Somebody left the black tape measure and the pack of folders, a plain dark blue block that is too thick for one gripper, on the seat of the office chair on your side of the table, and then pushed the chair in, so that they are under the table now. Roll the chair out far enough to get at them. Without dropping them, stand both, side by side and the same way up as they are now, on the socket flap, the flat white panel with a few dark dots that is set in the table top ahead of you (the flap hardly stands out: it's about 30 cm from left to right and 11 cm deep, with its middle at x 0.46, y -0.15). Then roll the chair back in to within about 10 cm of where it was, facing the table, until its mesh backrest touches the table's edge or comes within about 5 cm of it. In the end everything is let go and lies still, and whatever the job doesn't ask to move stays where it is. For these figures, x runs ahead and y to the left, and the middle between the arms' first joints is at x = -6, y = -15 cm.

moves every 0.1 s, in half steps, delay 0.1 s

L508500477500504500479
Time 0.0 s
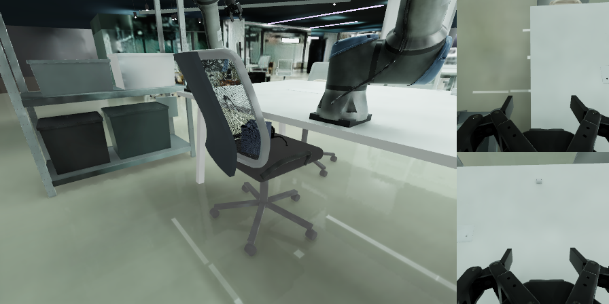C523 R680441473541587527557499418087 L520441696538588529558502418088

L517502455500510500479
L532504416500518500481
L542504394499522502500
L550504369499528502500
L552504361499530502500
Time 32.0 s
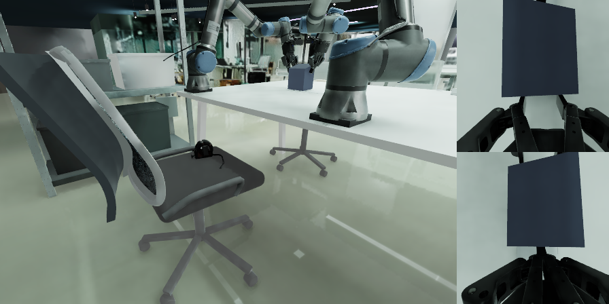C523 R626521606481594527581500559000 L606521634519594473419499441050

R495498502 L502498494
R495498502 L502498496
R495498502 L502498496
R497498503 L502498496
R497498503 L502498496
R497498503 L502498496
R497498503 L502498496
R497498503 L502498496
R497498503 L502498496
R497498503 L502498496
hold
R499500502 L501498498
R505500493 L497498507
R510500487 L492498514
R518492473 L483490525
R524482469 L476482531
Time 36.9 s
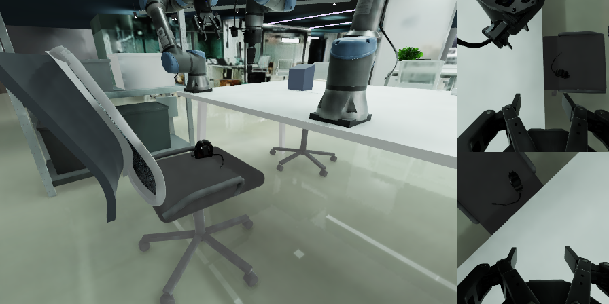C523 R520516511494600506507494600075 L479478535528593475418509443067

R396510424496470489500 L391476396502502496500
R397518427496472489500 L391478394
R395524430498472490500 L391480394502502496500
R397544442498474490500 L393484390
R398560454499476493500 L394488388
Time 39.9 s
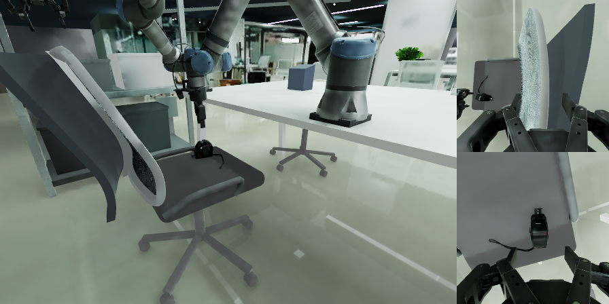C523 R469572501504600501472500596075 L382479421531592476418513444067

hold
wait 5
R501520503501498498500 L503518493
R503540503 L506536485501502498500
R502564505500496500500 L513550480
R502570505499496502500 L515552480
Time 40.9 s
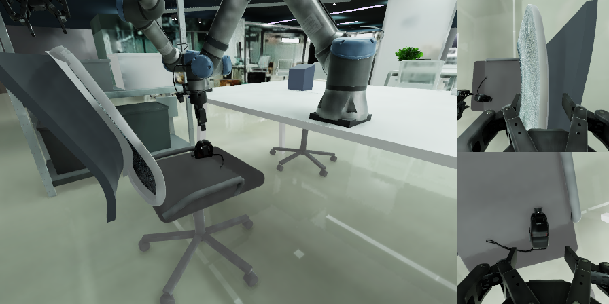C523 R469578502505600502471500596075 L383484419532592476418514445067

R502570505 L517554481
R503562503 L518554484
R501558503 L517550486
R501558503 L516546489
R501554503 L509526493
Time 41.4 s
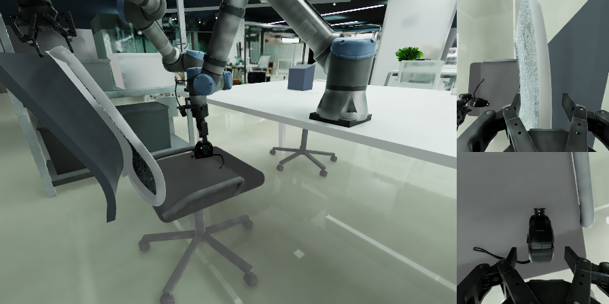C523 R470593502505600502469500595075 L386496416532592476418514445067

R501550503 L505514498
R501530503500498500460 L501498498499502502460
R499512502500498500460 L500496500499502502460
R497498501500500500460 L500496500500500500460
R497498501500500500460 L500494500500500500460
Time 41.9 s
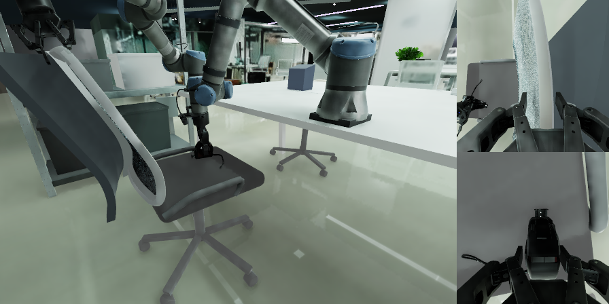C523 R471600503505600502469500595045 L387498416531592477418514445031

R498498499500500500460 L501496498500500500469
R498498499500500500460 L499504502500502500476
R498498499500500500460 L499504502500500500481
L499504502500500500483
L499504502502500501484
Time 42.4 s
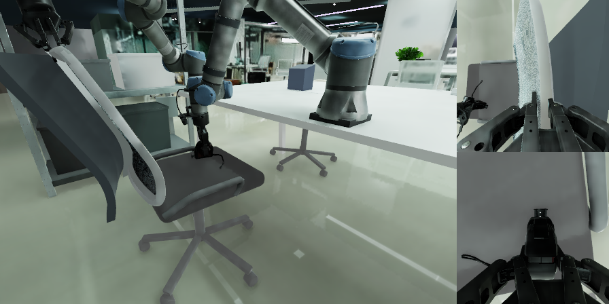C523 R471600502505600502469500595045 L387497415532592476418514445016

L499504502502500501484
L499504502
L500504500
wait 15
R501482503
R503462503
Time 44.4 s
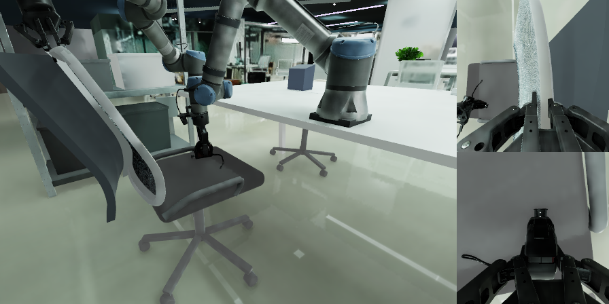C523 R470599502505600502469500595045 L387497416531592476417514445016

R507434505
R511420505
R514400508
R517390512
R520390515
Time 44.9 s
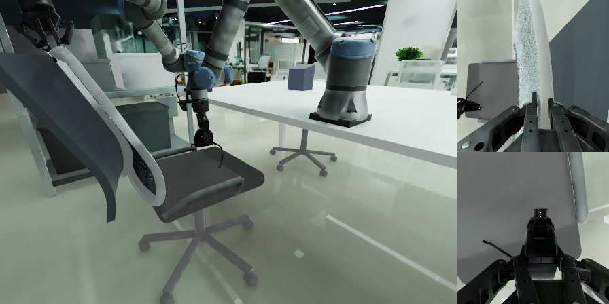C523 R472580504505600502469500595045 L387497416531592476417514445016

R520398513
R518422510
R514440508
R508472506
R505488504
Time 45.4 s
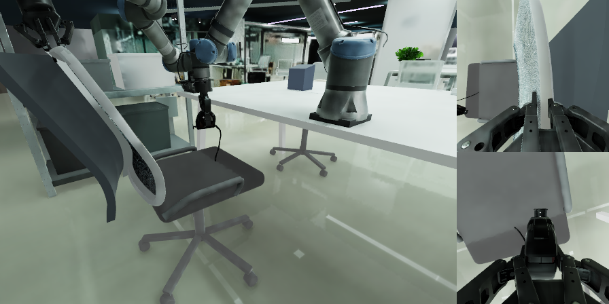C523 R475562506505600502469500595045 L387497416531592476417514445016

hold
hold
hold
hold
hold
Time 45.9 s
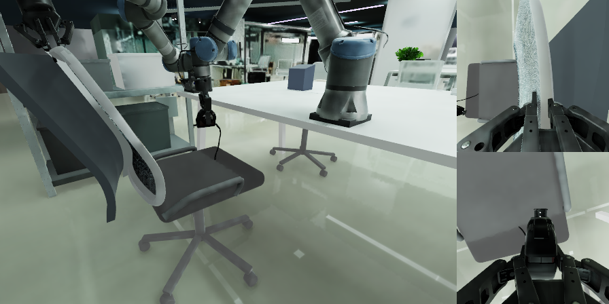C523 R475562506505600502469500595045 L387497416531592476417514445016

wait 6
R502478501
R506454502
R507410505
R508386508
R509362510
R512354512
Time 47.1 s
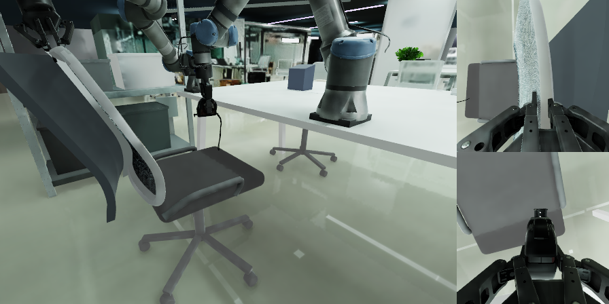C523 R478540508506600502469500595045 L387497416531592476417514445016

R515348511
R517348512
R530352515499504502490
R541356520501508503490
R565368526500512500490
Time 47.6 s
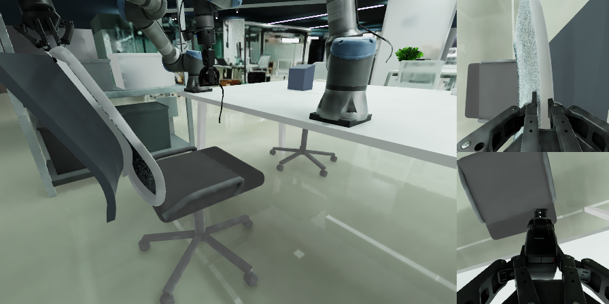C523 R483510511505600501471500596045 L387497416531592476417514445016

R578376532500514500490
R602402540500520500490
R614418543501522503490
R629452545502526501490
R636470548500528500490
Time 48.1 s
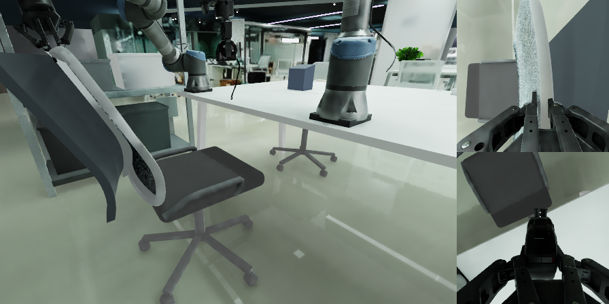C523 R509488521505600501488500599045 L387497416531592476417514445016

R642490549500530500490
R642496549499530502490
R641502546500530500490
R641502548500532500490
R641502548500532500490
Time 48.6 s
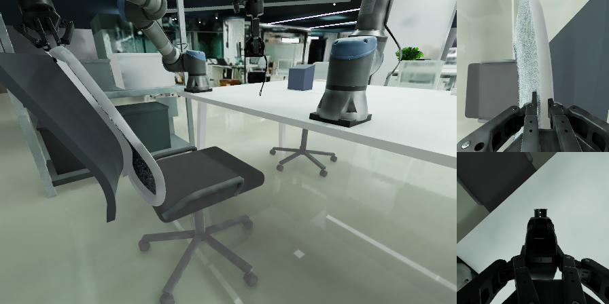C523 R539487531505600500510500600045 L387497416531592476417514445016

R642502549500532500490
R641502548500530500490
R641502548500530500490
R641502548500530500490
R640502550502532501490
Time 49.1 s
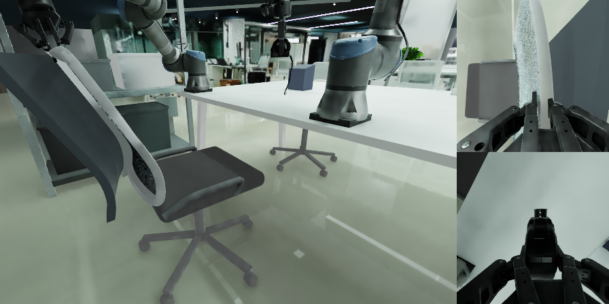C523 R571488542505600498534500594045 L387497416531592476417514445016

R640502550502532501490
R640502550500532500490
R642502551500530500490
R640502550500530500490
R642504551500530500490
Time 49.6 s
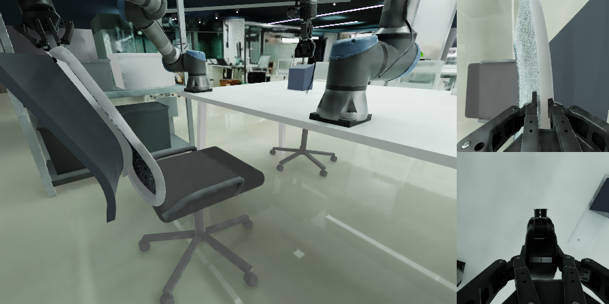C523 R604489554505600497556500583045 L387497416531592476417514445016

R639502552500530500490
R640504550500530500490
R640502550500530500490
R631522555500528500490
R623540562500528500490
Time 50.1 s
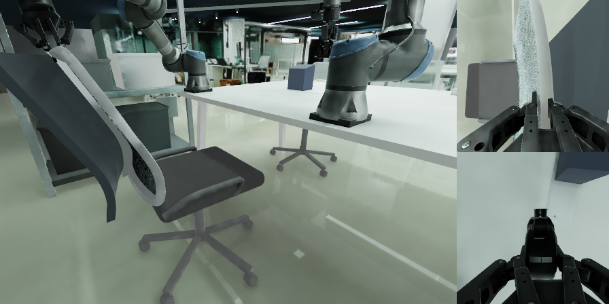C523 R636490566504600496574500567045 L387497416531592476417514445016

R579582569500520500490
R542608573500516500490
R493630567500506500490
R476630561
R462620551
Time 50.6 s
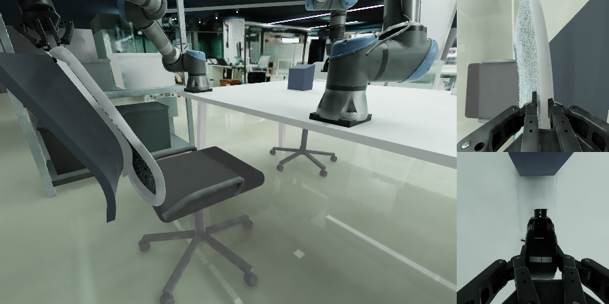C523 R644514581504600496581499559045 L387497416531592476417514445016

R466610544
R474582530
R483564519
R492548508
R494546504
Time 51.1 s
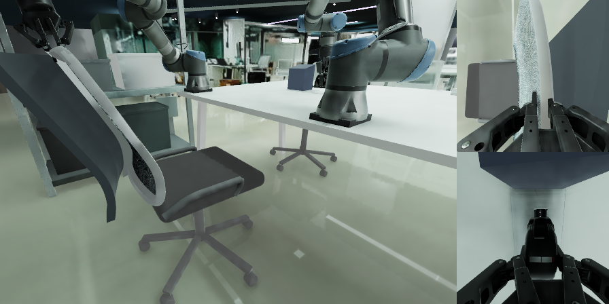C523 R640533588504600496581500559045 L387497416531592476417514445016

R496528500
R496512500
hold
hold
hold
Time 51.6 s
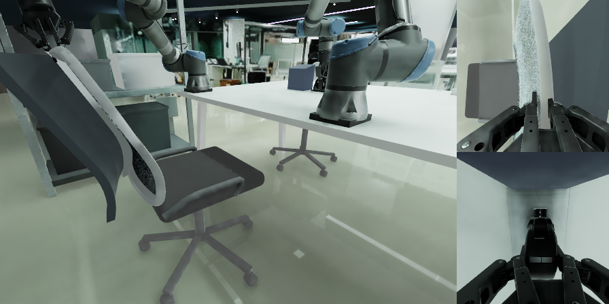C523 R639536588504600496581499559045 L387497416531592476417514445016

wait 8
R498502499499500502532
R498502499499500502532
R498502499499500502532
R498500499500500500525
R500500500500500500512
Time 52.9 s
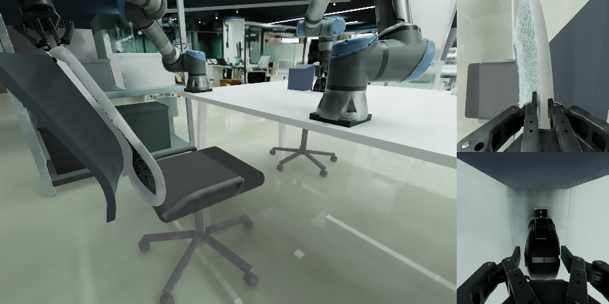C523 R639536588503600496581500559077 L387497416531592476417514445016

hold
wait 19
R500478500 L512504507
R500456500 L523504517
R499424502 L540504528
R499410502 L547504531
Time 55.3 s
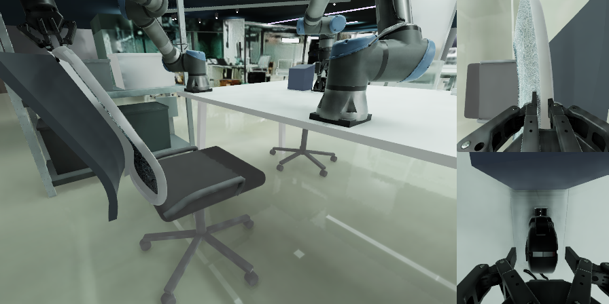C523 R639528588503600495581500559077 L391497418531592476417513445016

R499398502 L550506535
R500398500 L549504537
R498396499 L551506538
R499396497 L551506538
R494398489 L551506538
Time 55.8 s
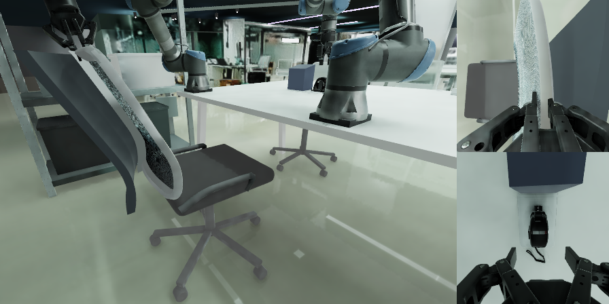C523 R639505588503600495581500559077 L402497426531592475417513445016

R491400481 L550506539
R486406468 L550506539
R483410460 L551506538
R476420444 L549506537
R471426435 L551506538
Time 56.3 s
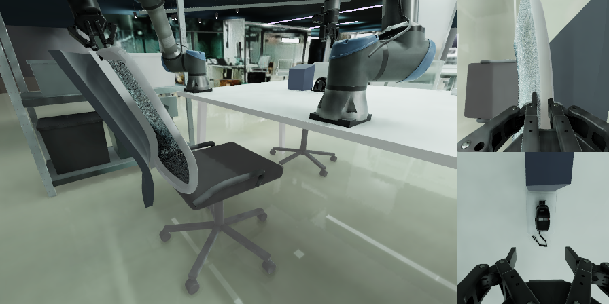C523 R636486580503600495581500559077 L412497433531592475417514445016

R470438424 L551506538
R469446421 L551506538
R473458432 L551506538
R476466444 L549506539
R487482470 L550506539502498501490
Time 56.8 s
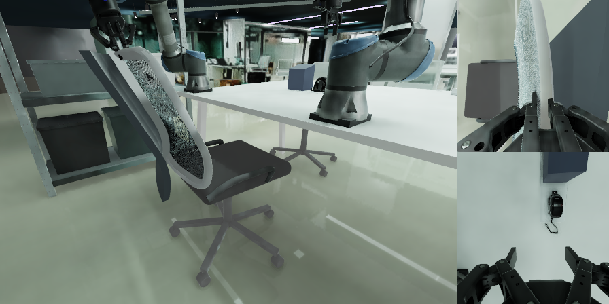C523 R630475564503600495581500559077 L424497441531592475417513445016

R493492486 L549506539
L550506539
L550506539
L550506539
L549506537
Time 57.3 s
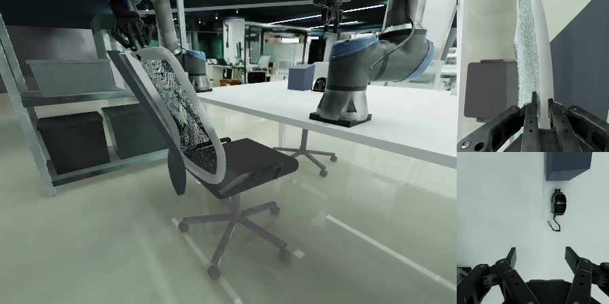C523 R630474563503600496581500559077 L436497450531592476418513445016

L549506539
L550506539
L550506539
L549506537
L549506539
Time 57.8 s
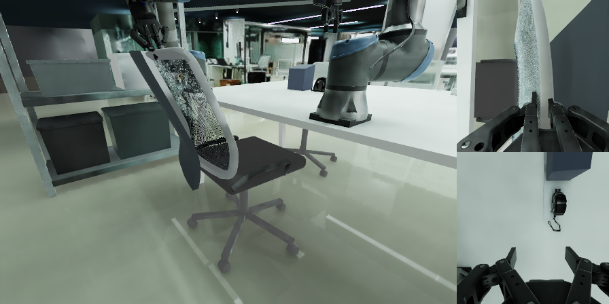C523 R629474563503600496581500559077 L446497457531592476418513445016

L550506539
L550506539
L549506539
L549506539
L549506539
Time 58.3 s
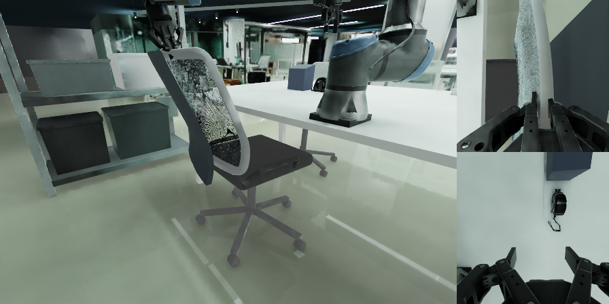C523 R629474563503600496581500559077 L457497465531592476418513445016

L550506539
L549506539
L550506541
L549506539503498499490
L549506539
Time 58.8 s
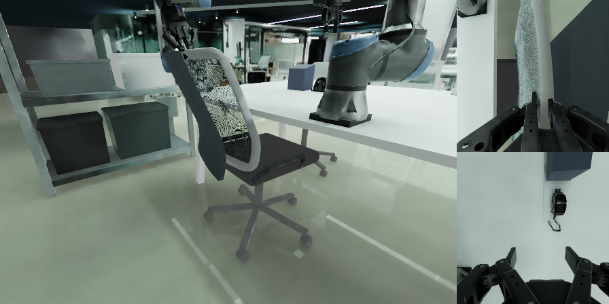C523 R629474563503600496581500559077 L468497473532592476418513445016

L545506537
L541506535
L535506530
L521506518
L509506510
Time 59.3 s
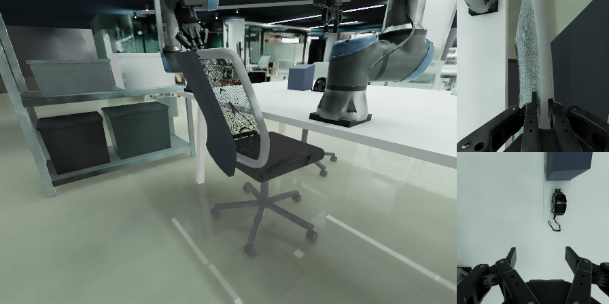C523 R629474563503600496581500559077 L477497480532592476418514444016

L498504504
L498504504
L498504504
L499504502
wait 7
L499502502500500500540
L499502502500500500540
L499502502500500500540
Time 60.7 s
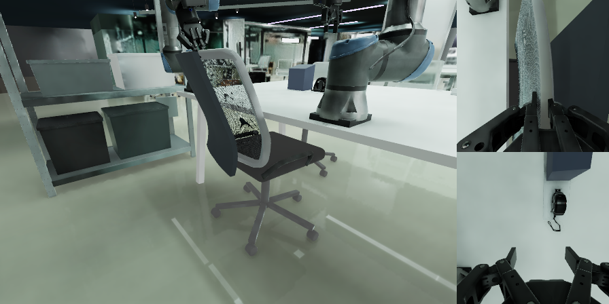C523 R629474563503600496581500559077 L477497480532592476418514444028

L499502502502500501535
L499500502500500500522
L500500500500500500509
hold
hold
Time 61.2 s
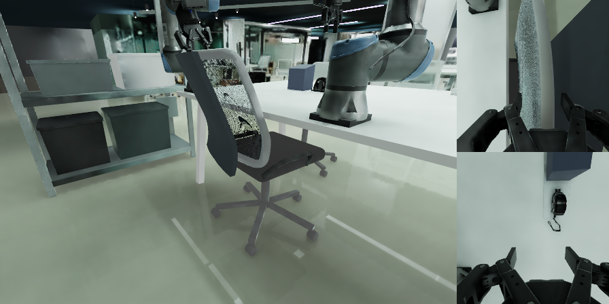C523 R629474563503600496581500559077 L477498480532592477418514444064

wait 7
L496482505
L490466509
L480440515
L474430519
L472420520
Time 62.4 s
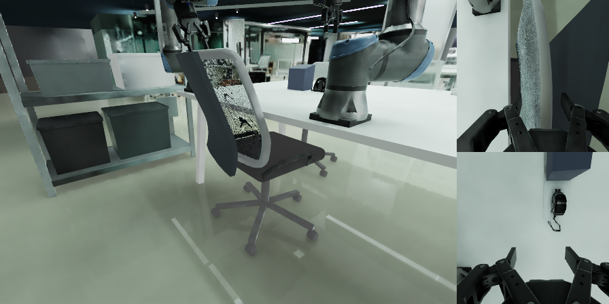C523 R629474563503600496581500559077 L474489482532592477418514444064

L472420520
L476432516
L481446514
L491472507
L497488503
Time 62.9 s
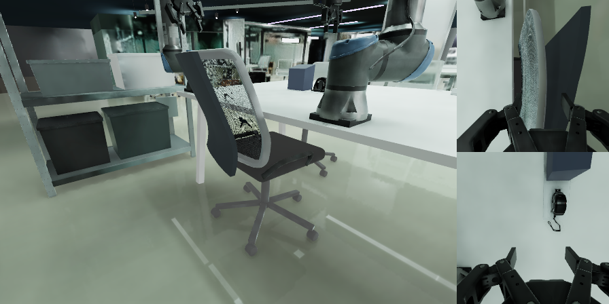C523 R629474563503600496581500559077 L469475486532592477418514444064

hold
hold
hold
hold
hold
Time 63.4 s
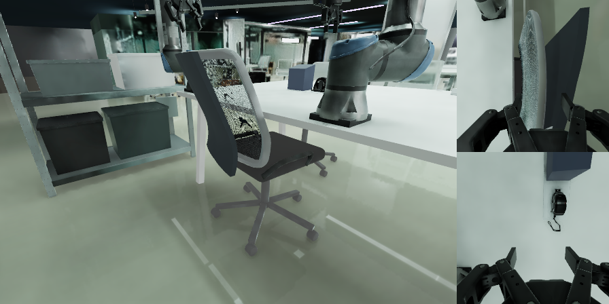C523 R629474563503600496581500559077 L469475486532592477418514444064

hold
hold
hold
hold
hold
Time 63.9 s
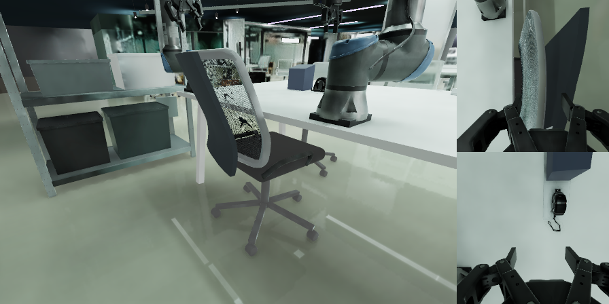C523 R629474563503600496581500559077 L469475486532592477418514444064

hold
hold
hold
hold
hold
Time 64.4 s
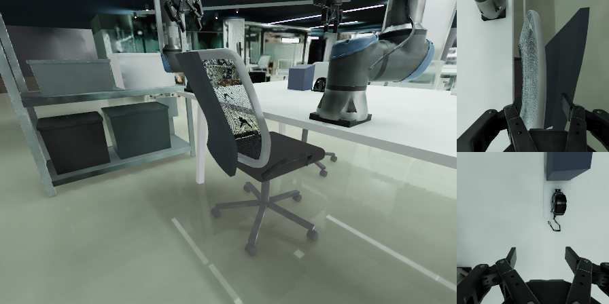C523 R629474563503600496581500559077 L469475486532592477418514444064

done
